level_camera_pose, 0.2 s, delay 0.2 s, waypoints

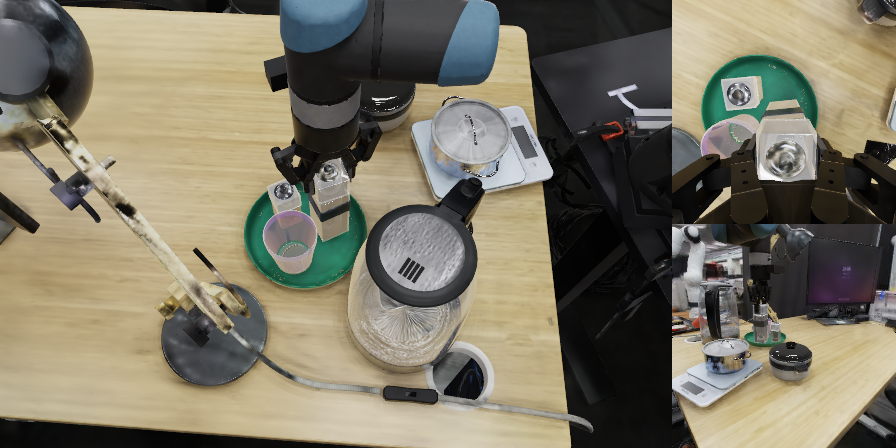R -15 641 393, 0 100 0, 93 0 36, 42. Camera 789, -1 89 45, 100 1 0
R496660348500600500593500536042

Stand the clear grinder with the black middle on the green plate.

R496663348500600499593500537060
